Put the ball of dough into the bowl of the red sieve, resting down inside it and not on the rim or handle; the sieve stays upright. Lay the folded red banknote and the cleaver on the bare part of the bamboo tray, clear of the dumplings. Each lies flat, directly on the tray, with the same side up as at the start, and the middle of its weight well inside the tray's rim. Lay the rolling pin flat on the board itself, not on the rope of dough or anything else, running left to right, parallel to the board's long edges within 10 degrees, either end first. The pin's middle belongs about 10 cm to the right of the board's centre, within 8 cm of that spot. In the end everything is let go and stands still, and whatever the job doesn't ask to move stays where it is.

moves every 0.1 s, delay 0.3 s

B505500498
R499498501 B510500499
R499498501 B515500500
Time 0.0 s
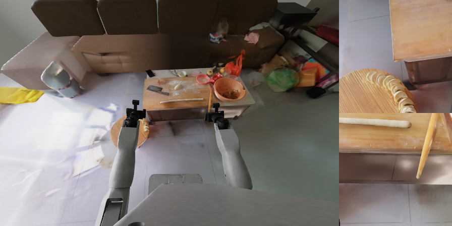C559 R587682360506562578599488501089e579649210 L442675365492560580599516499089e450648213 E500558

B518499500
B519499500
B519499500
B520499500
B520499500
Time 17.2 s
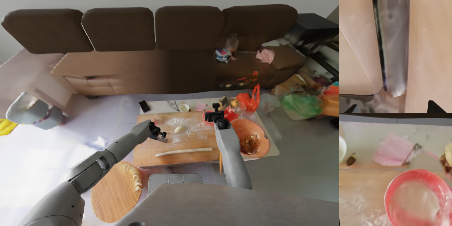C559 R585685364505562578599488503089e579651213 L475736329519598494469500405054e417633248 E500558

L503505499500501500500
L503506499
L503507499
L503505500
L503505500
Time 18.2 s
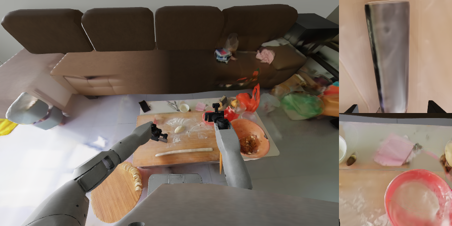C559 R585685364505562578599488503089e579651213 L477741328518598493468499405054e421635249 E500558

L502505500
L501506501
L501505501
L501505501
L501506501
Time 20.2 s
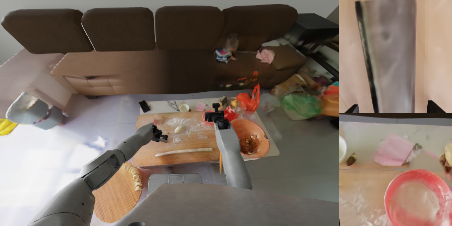C559 R585685364505562578599488503089e579651213 L478749328519598492467499406053e426637251 E500558

L498499501500499500471
L498500500500499500471
L498500500501500500471
L497491500
L497482500
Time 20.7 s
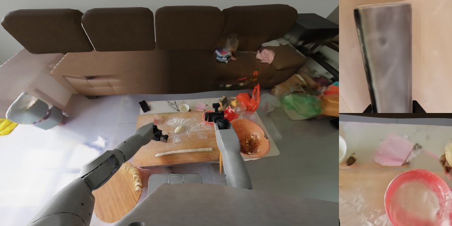C559 R585685364505562578599488503089e579651213 L478748328519598492467499406029e425636251 E500558

L499471502
L501463507
L502466508
L501474506
L501487503
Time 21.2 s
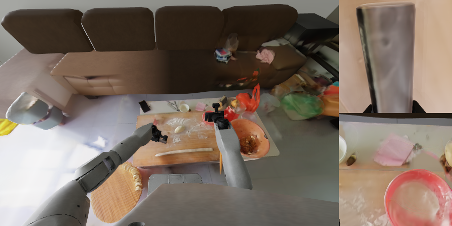C559 R585685364505562578599488503089e579651213 L477742325517598491467497406029e421635248 E500558

L502493503
L503496503
L503496503
L503496504
L503496504
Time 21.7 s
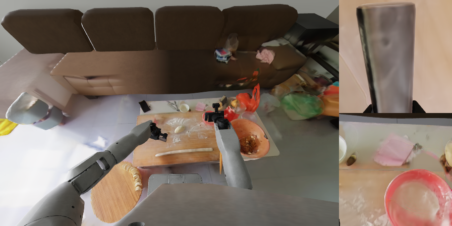C559 R585685364505562578599488503089e579651213 L477735326518598492467498406029e416633248 E500558

L503496503
L502497503
L501498502
hold
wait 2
L487500492
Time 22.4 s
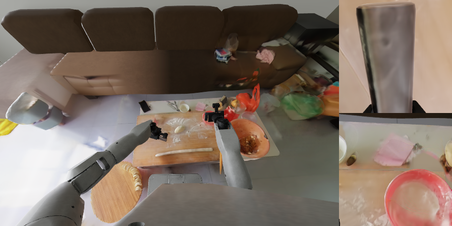C559 R585685364505562578599488503089e579651213 L477734327518598492467499406029e416633247 E500558

L475499484
L474501485
L469504483
L471502479
L471499478
L475501483
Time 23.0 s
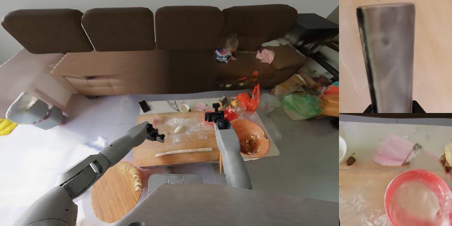C559 R585685364505562578599488503089e579651213 L469733323518598492467499406029e410631244 E500558

L470503482
L471500481
L469500477
L473502481
L471502482
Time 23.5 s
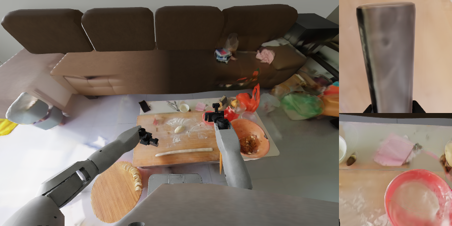C559 R585685364505562578599488503089e579651213 L458733315518598492467499406029e401628236 E500558

L472499482
L470499478
L472502481
L470502481
L471500481
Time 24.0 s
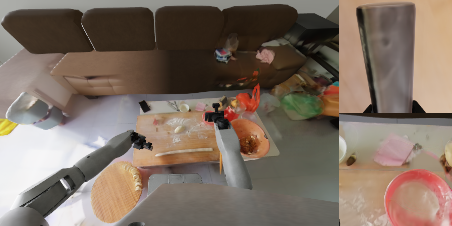C559 R585685364505562578599488503089e579651213 L445732305519598493467500406029e391622228 E500558

L469499477
L472501480
L470501481499499501490
L471500481
L470500477
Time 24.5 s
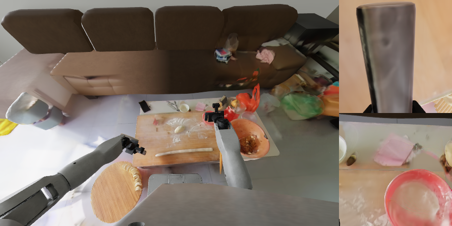C559 R585685364505562578599488503089e579651213 L433732297519598492467499406029e384616222 E500558

L471501480
L471502480
L473503479
L469504475
L471503479
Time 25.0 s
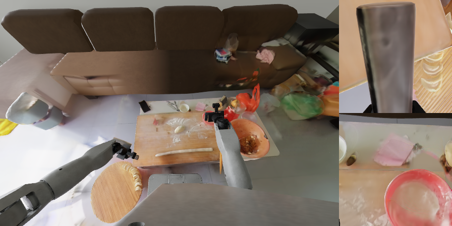C559 R585685364505562578599488503089e579651213 L419732288519598492468499405029e377608216 E500558

L473506477
L474508476
L472510471
L476508476
L477511474
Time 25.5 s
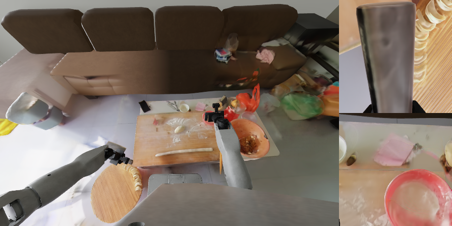C559 R585685364505562578599488503089e579651213 L410734280520598493468500405029e373603212 E500558

L480514473
L478517469
L482513474
L483516472
L485519472
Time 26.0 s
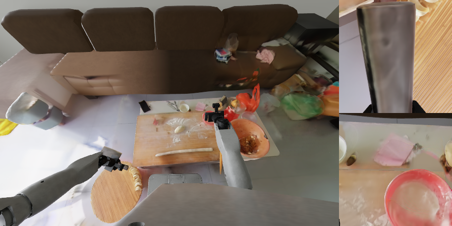C559 R585685364505562578599488503089e579651213 L401739270521598494468501405029e372600208 E500558

L486523470500499501490
L490518473
L495520471
L496524470
L495528470
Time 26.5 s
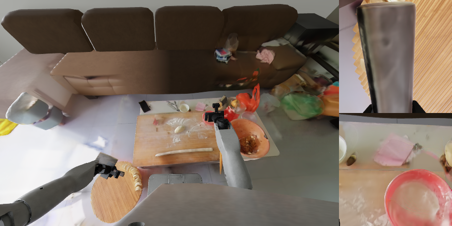C559 R585685364505562578599488503089e579651213 L393747257518598493470499405029e373602205 E500558

L496520474
L497521474
L497524472
L493528470
L497520475
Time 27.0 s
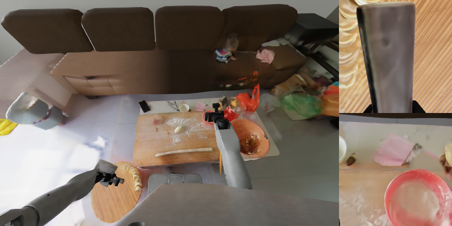C559 R585685364505562578599488503089e579651213 L393758246520598493469499405029e377607202 E500558

L500521473
L500525471
L493528468
L497520475
L500524481
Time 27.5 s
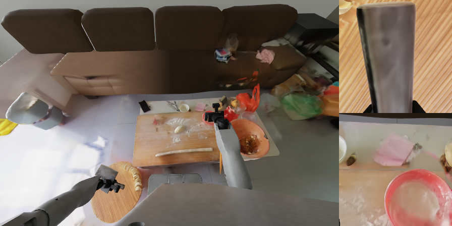C559 R585685364505562578599488503089e579651213 L391767237519598494469500405029e382613200 E500558

L501531485
L497534488
L504526490
L505522493
L503519496
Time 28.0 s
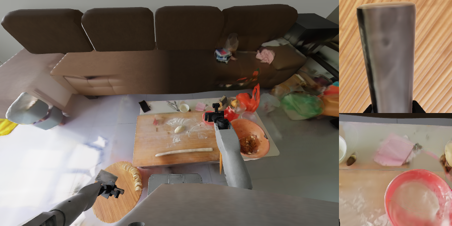C559 R585685364505562578599488503089e579651213 L388780228518598493469499405029e392623200 E500558

L498517497
L498513498
L500511497
L501508496
L499507495
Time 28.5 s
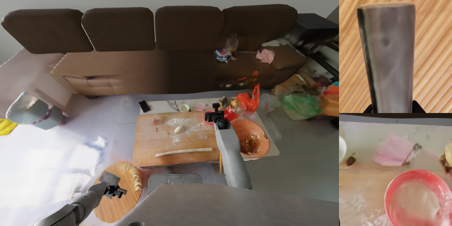C559 R585685364505562578599488503089e579651213 L390790227519598493469500405029e405634205 E500558

L499507495
L498508495
L500508496
L501505496
L506503498e492499494
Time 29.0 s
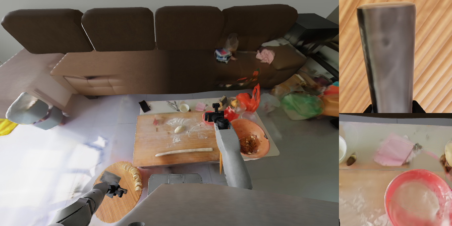C559 R585685364505562578599488503089e579651213 L389794228519598494470500405029e414639211 E500558

L504501498e480495487
L493499496e478494487
L489497496e479494488
L487497495e483495489
L487498489
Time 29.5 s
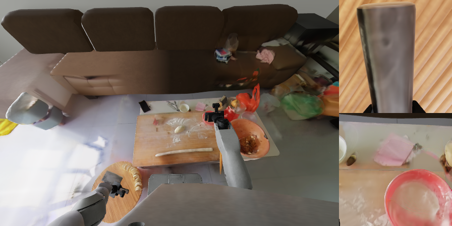C559 R585685364505562578599488503089e579651213 L393797228520598494469500405029e422643215 E500558

L491499487
L494500491
L495500493e502502499
L495501496
L498501492
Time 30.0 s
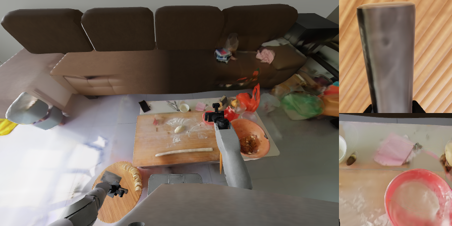C559 R584686360505562578599488504089e579652209 L391796224520598493469500405029e417642209 E500558

L499501492
L503502497
L496500500
L495500502
L498500502
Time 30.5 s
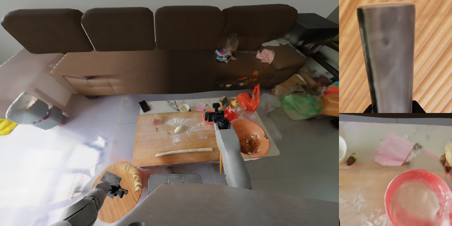C559 R584685361505562578599488504089e579652209 L391797223520598493469499405029e417643208 E500558

hold
hold
hold
L500501500500500500530
L500501500501500500530
